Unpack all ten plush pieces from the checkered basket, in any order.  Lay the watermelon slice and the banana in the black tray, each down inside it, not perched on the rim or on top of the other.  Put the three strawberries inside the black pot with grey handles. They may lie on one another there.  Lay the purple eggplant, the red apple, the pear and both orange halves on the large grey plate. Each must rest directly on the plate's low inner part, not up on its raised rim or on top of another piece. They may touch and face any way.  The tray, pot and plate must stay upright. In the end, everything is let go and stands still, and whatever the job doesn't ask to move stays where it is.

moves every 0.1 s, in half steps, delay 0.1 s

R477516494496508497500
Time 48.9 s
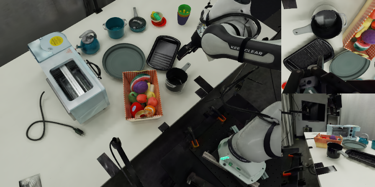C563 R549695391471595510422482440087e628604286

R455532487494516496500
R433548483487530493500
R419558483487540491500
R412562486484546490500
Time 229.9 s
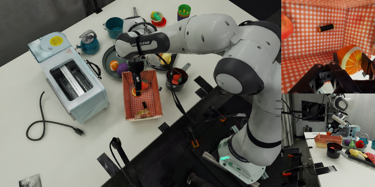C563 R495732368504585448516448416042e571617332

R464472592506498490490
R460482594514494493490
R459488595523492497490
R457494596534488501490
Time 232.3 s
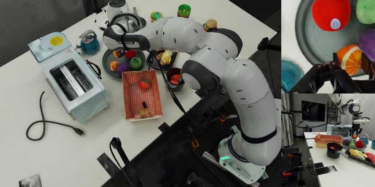C563 R469741431491600504536507407042e556640347

R497512533502498495490
R498512530500498496490
R499512530499498494490
R498510528499498494490
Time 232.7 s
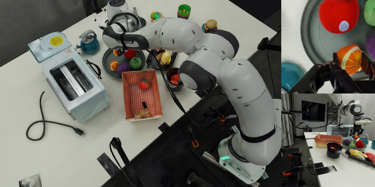C563 R469743434491600504536507407042e555643349

R497508521
R497504517
R499502512
R500500509
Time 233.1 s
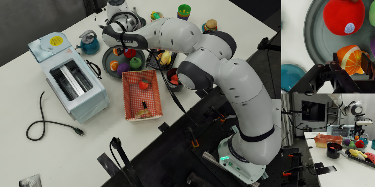C563 R469744436492600504537507407042e554646350

R502500508
R504500507
R502502508
R502502508
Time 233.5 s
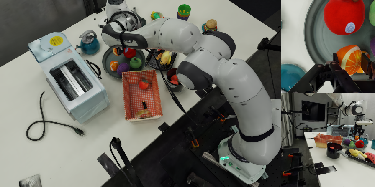C563 R469744436493600503537505407042e554647350

R503502505
hold
hold
hold
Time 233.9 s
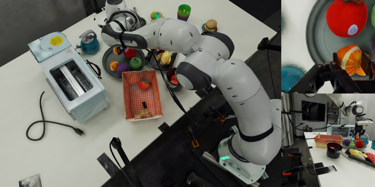C563 R469744437494600504538506408042e554648351

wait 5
R500522500
R498540501
R496554502
R495548503
R490544507
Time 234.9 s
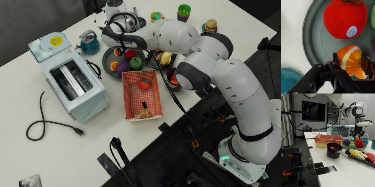C563 R470749436495600502538503408042e553650351

R488536511
R487532514505500504490
R487528514505500504490
R487528514505500504490
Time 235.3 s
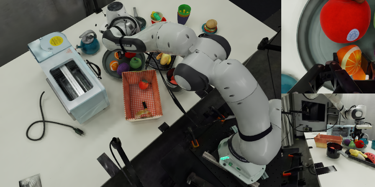C563 R470753436495600501538503408042e553652352

R487526514505500504490
R487526514505500504490
R487526514505500504490
R487520514505500504490
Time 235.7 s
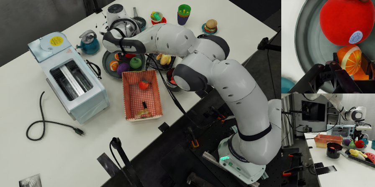C563 R470756436495600501538503408042e552654353

R487514514505500504490
R488510513505500504490
R488506511505500504490
R488506511505500504490
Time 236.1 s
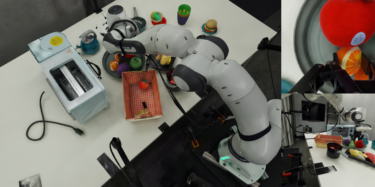C563 R469757436495600502538504408042e552655353

R488506511505500504490
R491506509
R494506505
R497504504
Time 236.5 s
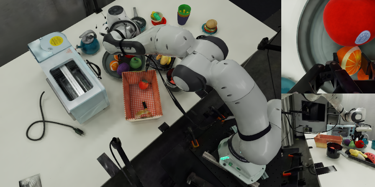C563 R468758437493600503538506408041e552655353

hold
hold
hold
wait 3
R501500497500500500518
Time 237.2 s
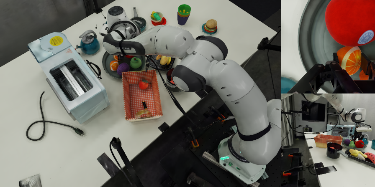C563 R468758438493600504538506408041e552656353

R501500497500500500518
R501500497500500500518
R501500497500500500512
hold
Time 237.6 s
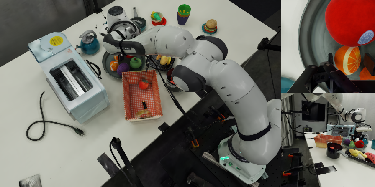C563 R468758438493600504538506408059e552656353

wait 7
R506472499501496497500
R510446502501494497500
R516422492505482493500
R524406481508470489500
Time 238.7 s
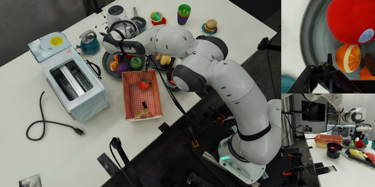C563 R467755439492600505540508409059e552653352

R535406460511460481500
R544410442511454477500
R550420427511452474500
R557428422511452472500
